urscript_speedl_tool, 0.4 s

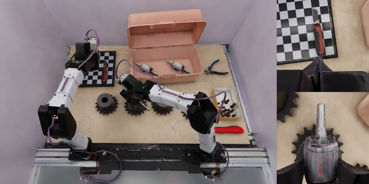R -47 883 432, -33 84 42, 68 -10 73, 54. L -247 772 585, 8 67 74, 99 0 -10, 0. Camera 977, -2 88 47, 100 3 0

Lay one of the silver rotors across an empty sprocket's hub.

speedl(in_tool([0.001, 0.001, 0.000, 0.00, 0.00, -0.01]), a=5) # right
rq_move(58) # right
speedl(in_tool([0.000, 0.000, 0.000, 0.00, 0.00, 0.00]), a=5) # left
rq_move(255) # left
